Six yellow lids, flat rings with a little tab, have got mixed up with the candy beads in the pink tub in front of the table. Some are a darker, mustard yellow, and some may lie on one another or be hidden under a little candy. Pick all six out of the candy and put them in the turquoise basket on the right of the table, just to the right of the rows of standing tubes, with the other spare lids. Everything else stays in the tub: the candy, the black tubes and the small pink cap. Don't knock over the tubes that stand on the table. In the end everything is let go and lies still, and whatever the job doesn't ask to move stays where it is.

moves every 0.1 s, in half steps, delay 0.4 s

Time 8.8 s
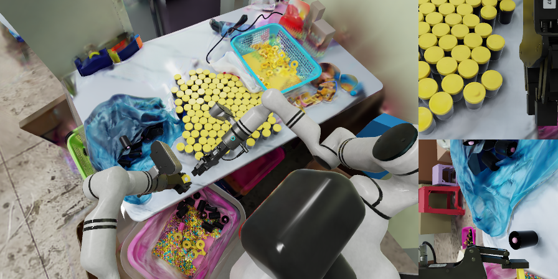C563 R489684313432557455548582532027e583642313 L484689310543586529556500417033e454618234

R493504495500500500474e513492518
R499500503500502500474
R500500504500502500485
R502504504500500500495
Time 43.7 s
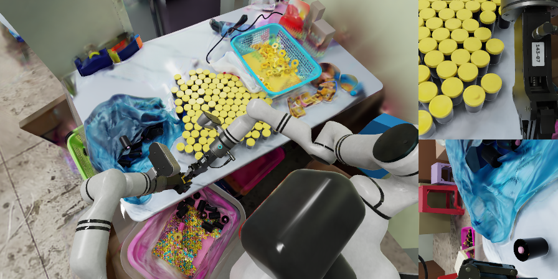C563 R482689309432557454548582532005e581640317 L484689310545584531555501417035e450613232

R554458574504498498496 L484484468493488504500
R575452606512496496496 L483508433486474507500
R587454618518492491496 L478528406479460512500
R591450627529486486496 L476554383472450516500
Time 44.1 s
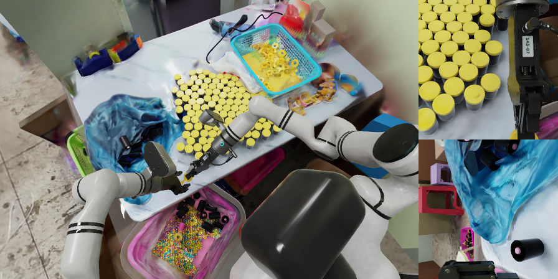C563 R486686313433558454548582532005e584636322 L481684308545584531557500418044e447611229

R591450627533484481496 L474568379470446517500
R590454628543480479496 L476578374470446517500e509532433
R592462628548476476496 L477580376470444517500e520544441
R592478628551476473496 L483582379468444516500
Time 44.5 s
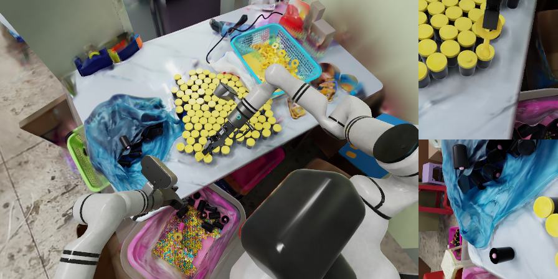C563 R505676338441569458550572548005e590623335 L478690288528592527581492442044e444612215

R595490629553476472496 L486578386470446515500
R594496628553476472496 L492568419475454512500
R594496628551476473496 L498560445478462511500
R592496628551476473496 L501538479487478506500
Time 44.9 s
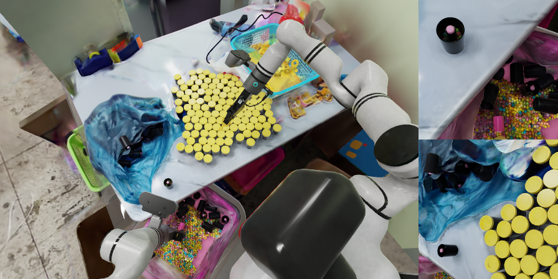C563 R521670361457587474550547573005e591610343 L474705265510598514597493477044e446617206

R592498628553476472496 L505520491495490503500
R591498627554476473496e533498495 L500506500e510512502
R598500626551476473496e541508489 L502502499
R597500624549476473496
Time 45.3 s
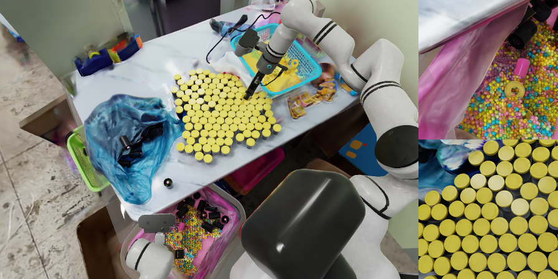C563 R540670386478598502539506592005e594601346 L472716253501600501600499505044e451624205

R596500622548476474496
R595508620541480480496
R593518617534484483496
R580534594524490486496
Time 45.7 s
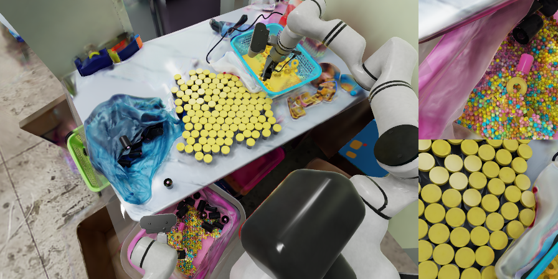C563 R561669415494591540515461591005e601600345 L473717253500600500600500507044e452626205

R560544573516494492496
R530538543507496496496
R510526520504500500496
R493512508
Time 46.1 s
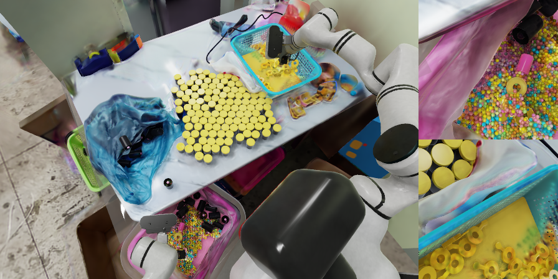C563 R577672436499581558501442581005e604603343 L473717253500600500600500507044e452626205

R499506503
hold
hold
hold
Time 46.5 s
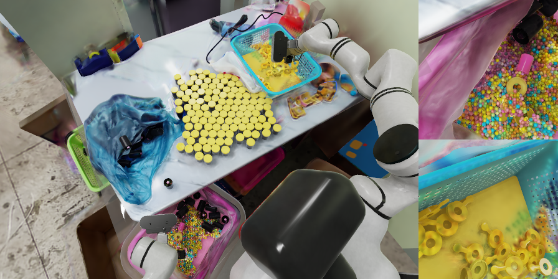C563 R581678441499579561499439579005e602606343 L473717253500600500600500507044e452626205

hold
hold
hold
hold
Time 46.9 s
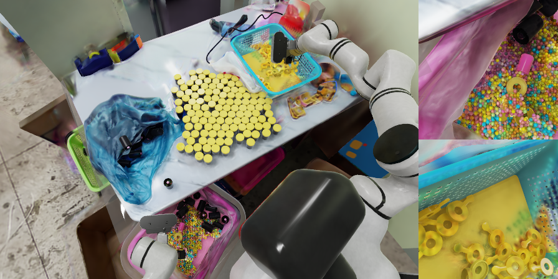C563 R581678442499579561499439579005e602606343 L473717253500600500600500507044e452626205

hold
R500506500 L500508504500504500512
R502512499 L499516512500506500512
R500532496 L500536527500512500500
R500548496 L501552538500518500495
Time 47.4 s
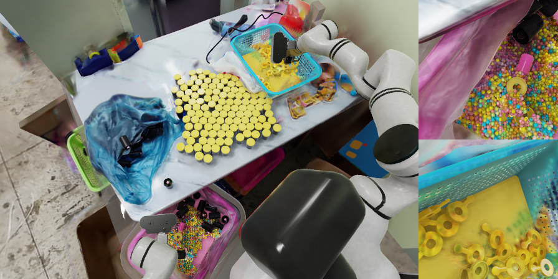C563 R581678442499579562499438579005e602606343 L472717253500600500600500506046e453627206

R501560493 L502560541500520500494
R496558496 L505562542502520499495
R496552496 L506558530502514499500
R494546496 L508554516501506497500
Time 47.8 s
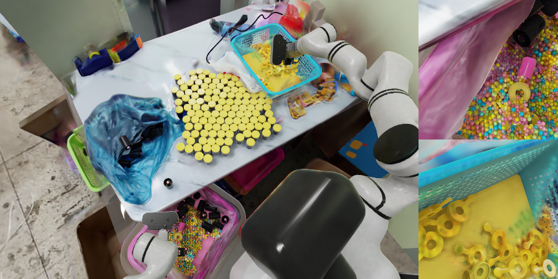C563 R582683442500579562499438579005e600608342 L471724257500600499600500499055e454628210

R494526496 L505538506
R492510497 L506522504
R494500501500498500522 L506510504
R497502499500500500522 L503506501
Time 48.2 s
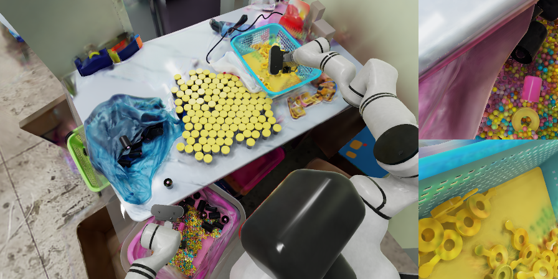C563 R582694441500579562498438579005e595612342 L471737262500600500599500490050e459631216

R497484499499500503518 L503504501500502500460
R497466499 L503502501500502500460
R505444502 L503500501500502500462
R509436500 L501500502500500500472
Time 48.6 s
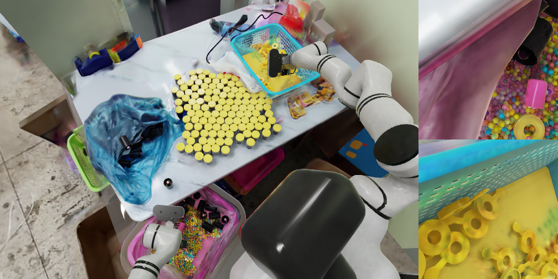C563 R581695441500579562499438579023e595612342 L472739263500600500599500490050e460633217

R510448502 L501496502500500500472
R510464502 L501494502500500500473
R506484499 L501492502
R504492500 L498490501
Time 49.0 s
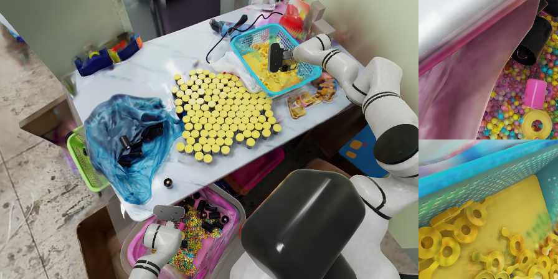C563 R580685441498579561499439579026e599610342 L472740263500600500599500489028e461633217

R504500498 L498492501
hold
hold
hold
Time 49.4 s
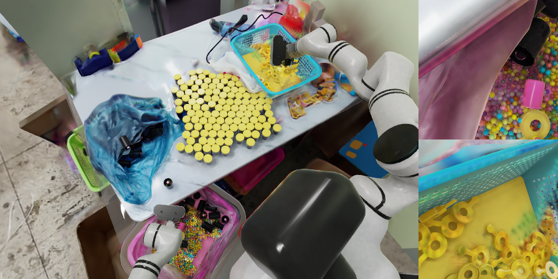C563 R581681441498579561498439579026e602607342 L472738263500600500599500489028e460633218

R500496496 L504498500
R496490491 L507496501
R481478467494504501500 L515496504
R468472444488506504500 L523496506
R450470417482508509500 L534498510
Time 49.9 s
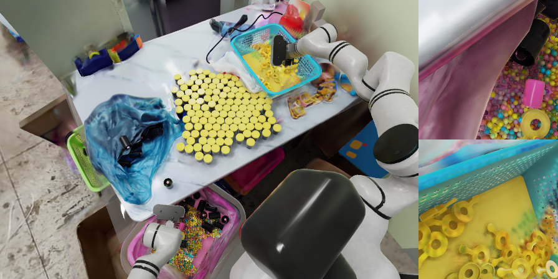C563 R580680440498579561499439579026e603606342 L472738263500600500599500490028e460632218

R443474399477512511500 L538500508
R434484388468516516500 L538500508
R432494384461518519500 L538500510
R425498383455520522500 L532510511
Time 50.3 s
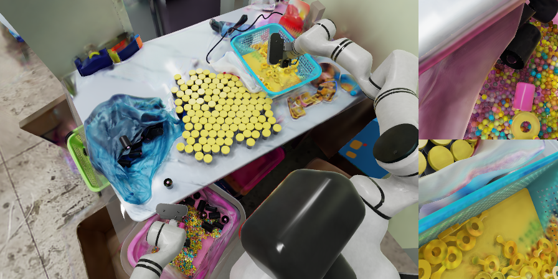C563 R574676429498584555506445584026e605604342 L476737264500600500600500490028e461633219

R423498384453522523500 L529518508
R422500382452522526500 L515524504
R422500382451522527500 L510526502
R424502381451524527500e474530497 L503518501500502500514
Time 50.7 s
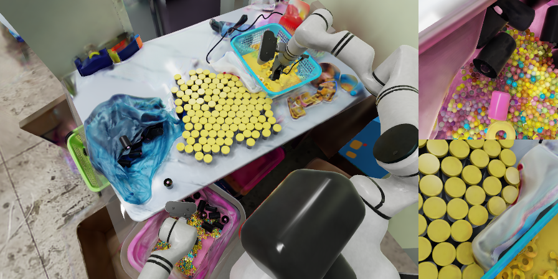C563 R560674406492595531524472593026e604603343 L483738266500600500599500490028e464635221

R421500381452524526500e478540491 L502510499500502500513e495494512
R424504377450522525500 L500504500500500500511e489490510
R426504376450522525500
R426504378451524527500 L496486500
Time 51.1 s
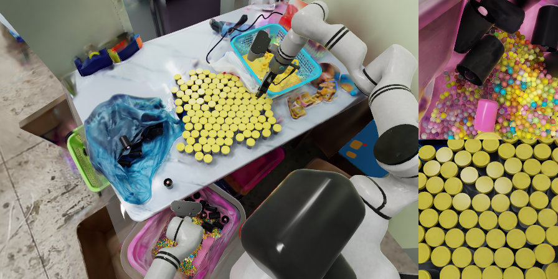C563 R545673382476597501543510590026e599605344 L485742266500600500599500489028e467636223

R426506378451522527500 L496472497
R427510380454522525500 L487458495502504499500
R425512379456520524500 L475450490503508496500
R426512378461516521500 L454450478505516491478
